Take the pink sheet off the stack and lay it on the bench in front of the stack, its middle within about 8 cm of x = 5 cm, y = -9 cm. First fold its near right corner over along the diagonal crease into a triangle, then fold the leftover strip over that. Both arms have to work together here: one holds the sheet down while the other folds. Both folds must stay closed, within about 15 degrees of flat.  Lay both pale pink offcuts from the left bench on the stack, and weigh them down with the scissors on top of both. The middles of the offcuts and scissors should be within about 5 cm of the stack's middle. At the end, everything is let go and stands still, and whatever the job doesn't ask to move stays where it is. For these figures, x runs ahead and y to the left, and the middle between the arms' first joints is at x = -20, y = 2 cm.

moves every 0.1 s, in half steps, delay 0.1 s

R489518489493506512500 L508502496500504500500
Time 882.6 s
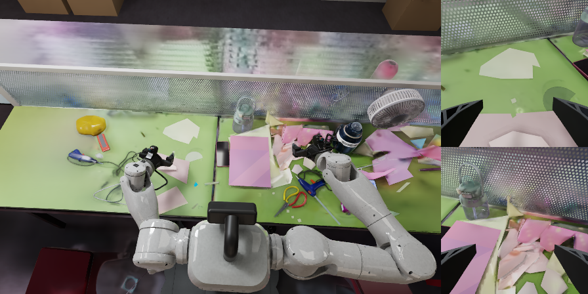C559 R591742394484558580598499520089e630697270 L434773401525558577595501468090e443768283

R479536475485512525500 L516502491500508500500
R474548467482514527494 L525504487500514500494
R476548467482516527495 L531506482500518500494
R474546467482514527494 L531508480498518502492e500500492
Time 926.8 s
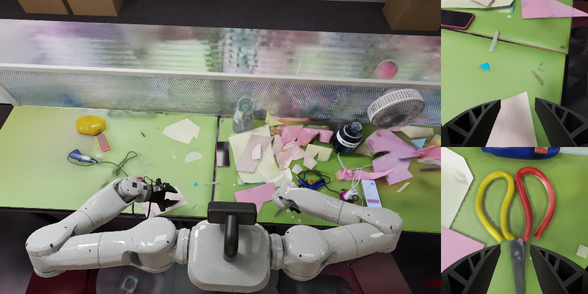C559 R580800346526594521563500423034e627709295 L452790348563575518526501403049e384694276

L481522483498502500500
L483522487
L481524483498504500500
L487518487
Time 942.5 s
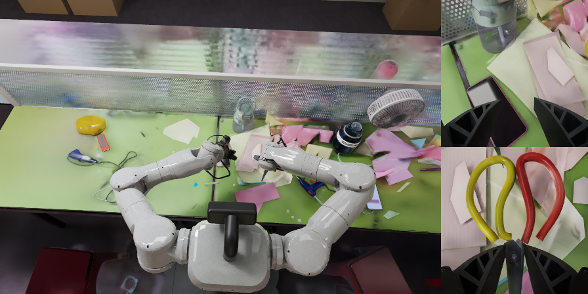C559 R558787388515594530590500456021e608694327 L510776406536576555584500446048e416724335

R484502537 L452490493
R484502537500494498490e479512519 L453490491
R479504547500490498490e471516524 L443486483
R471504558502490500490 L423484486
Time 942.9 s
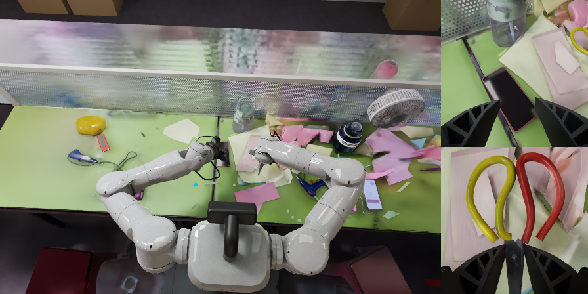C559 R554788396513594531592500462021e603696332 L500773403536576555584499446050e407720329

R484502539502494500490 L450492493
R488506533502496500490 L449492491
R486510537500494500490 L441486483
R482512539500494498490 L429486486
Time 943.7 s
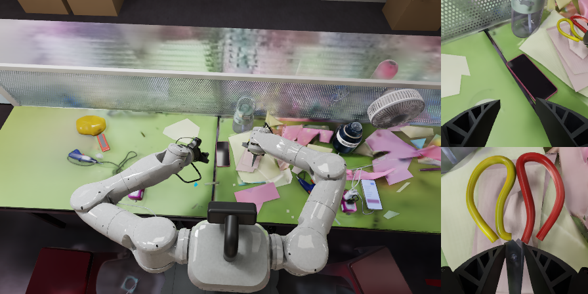C559 R546793410510594532595501469021e592700339 L481769398535576555584500446050e394713315

R499514512
R500510508
R501512510
R500514508
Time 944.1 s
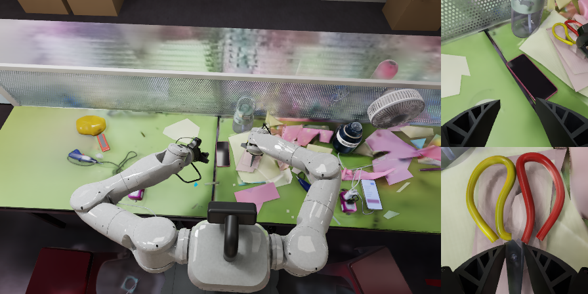C559 R545798412510594532595501469021e589703340 L481769398535576555584500446050e394713315

R502510508
R502506508
R500506508
R500508508e494510502
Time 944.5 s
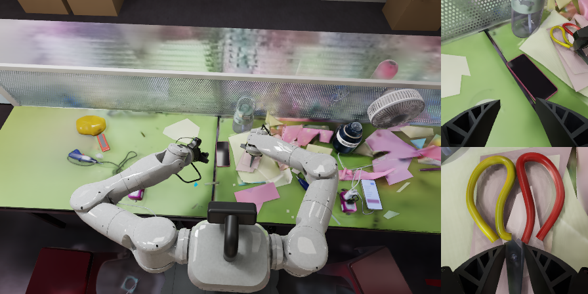C559 R545800412510594532595501469021e588705341 L481769398535576555584500446050e394713315

R502508506e494510502
R502502506
R502498506
R502498504
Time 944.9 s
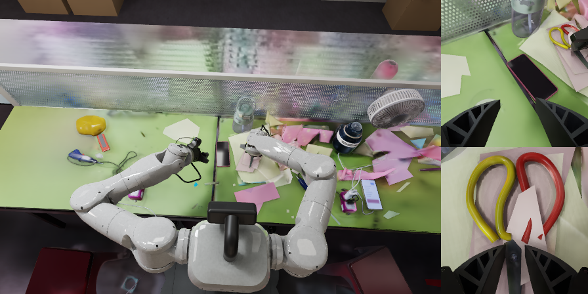C559 R545802413510594532595501469021e587707341 L481769399535576555584500446050e394713315

R502496502
R502496502
R502496502
R502496502
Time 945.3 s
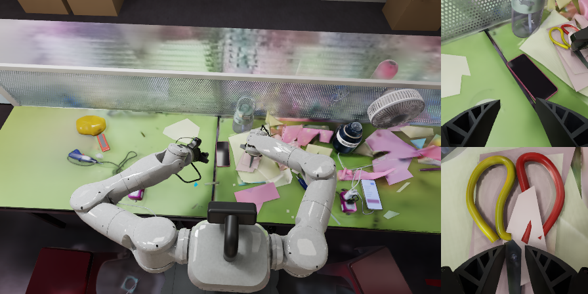C559 R545802413510594532595500469021e587706341 L481769399535576555584500446050e394713315

hold
hold
hold
hold
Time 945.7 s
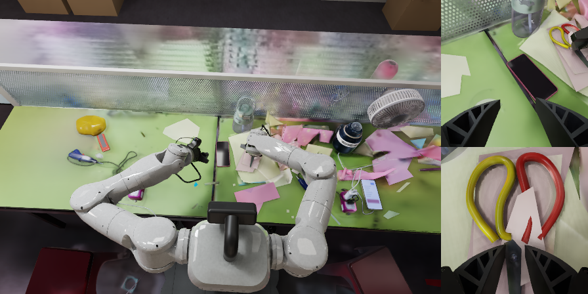C559 R545802413510594533595500469021e587706341 L481769399535576555584500446050e394713315

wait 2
R500500500500500500522
R500500500500500500522
R500500500500500500518
R500502500
hold
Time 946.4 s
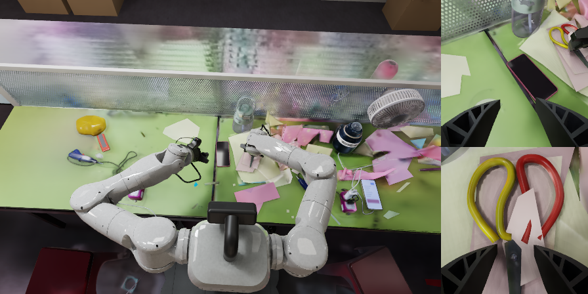C559 R545802413510594533595500469042e587706341 L481769399535576555584500446050e394713315

hold
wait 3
R500474498
R500446498
R504430498
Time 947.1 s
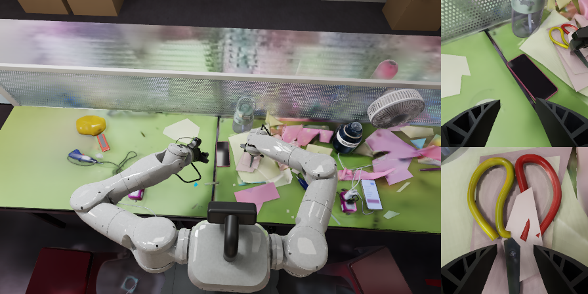C559 R545799413511594532595500469042e588704341 L481769399535576555584500446050e394713315

R512434493
R533448482
R549458475
R545472475
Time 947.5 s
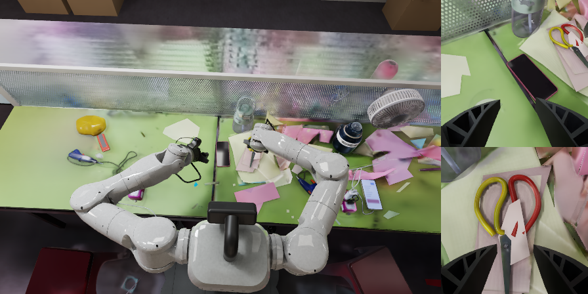C559 R550787410510594533595500469042e595698337 L481769399535576555584500446050e394713315

R545472475
R552468471
R555470475
R545452479
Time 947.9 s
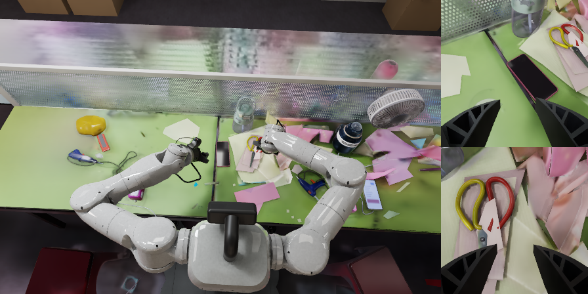C559 R559781405510594532595500469042e604694331 L481769399535576555584500446050e394713315

R539430480
R527408488e532480466
R518400493e522478473
R504436500
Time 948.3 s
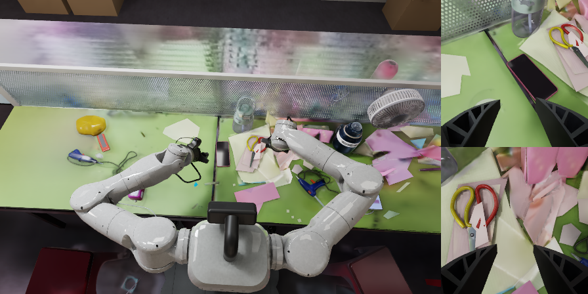C559 R567767401511594532595500469042e611691324 L481769399535576555584500446050e394713315

R500476502
hold
hold
hold
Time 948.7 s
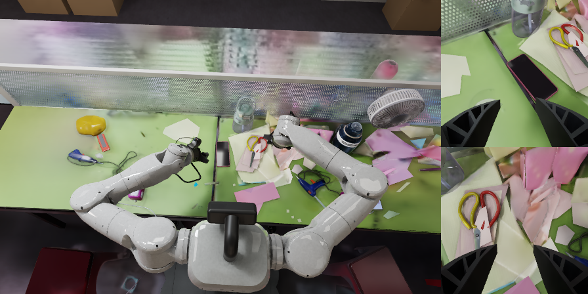C559 R567762401510594533595501469042e612689322 L481769399535576555584500446050e394713315

hold
hold
hold
hold
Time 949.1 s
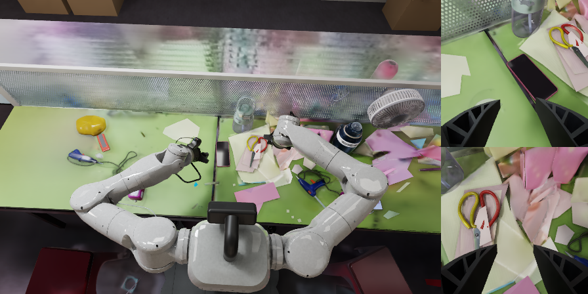C559 R567762401510594533595500469042e612689322 L481769399535576555584500446050e394713315

hold
hold
hold
hold
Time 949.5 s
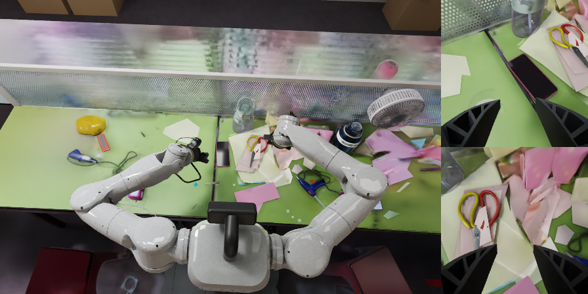C559 R567762401510594533595500469042e612689322 L481769399535576555584500446050e394713315

hold
hold
hold
hold
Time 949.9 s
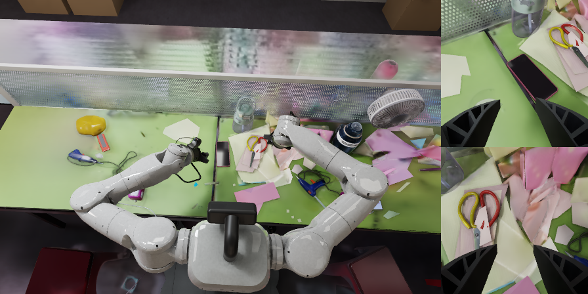C559 R567762401510594533595500469042e612689322 L481769399535576555584500446050e394713315

done
